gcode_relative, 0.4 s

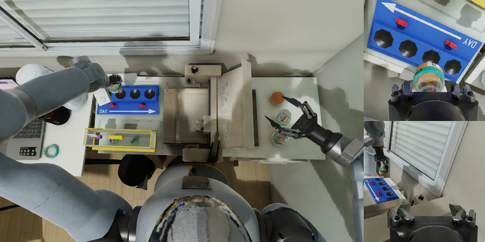R 340 -258 347, 67 66 -34, 74 -63 24, 79. L 506 361 151, 32 11 -94, -39 92 -3, 64. Camera 145 9 1002, 22 5 -97, 1 -100 -5

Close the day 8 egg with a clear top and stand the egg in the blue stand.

T1 G91 G1 X-18.3 Y-26.2 Z-36.0 A1.1 B1.2 C-2.6 S80.3
T2 G91 G1 X0.2 Y1.4 Z-12.2 A1.1 B1.1 C-2.4 S22.3
